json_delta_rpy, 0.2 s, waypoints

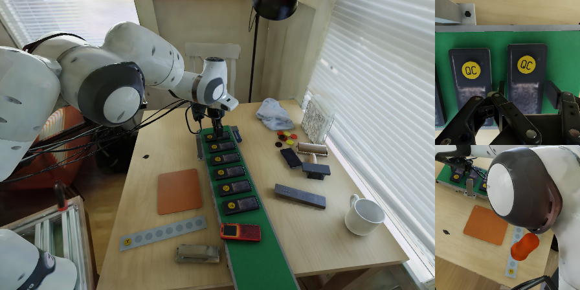R 680 275 58, 0 -1 -100, 34 94 -1, 60. Camera 303 -359 679, 38 63 -68, 85 -53 -2

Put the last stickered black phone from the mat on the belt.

{"arm": {"position": {"x": 0.1, "y": -0.1, "z": 11.5}, "rotation": {"roll": 0.0, "pitch": 0.0, "yaw": 0.1}}}
